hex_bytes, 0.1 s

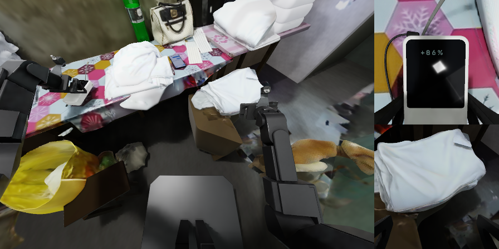R 313 428 346, 12 53 84, 99 -14 -5, 99. L -533 387 409, 2 92 40, 100 1 -7, 68. Base. Camera 440, -1 87 49, 100 1 0

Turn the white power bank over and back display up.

80080080080080080001B7EA7E082B8028087E580C800800800
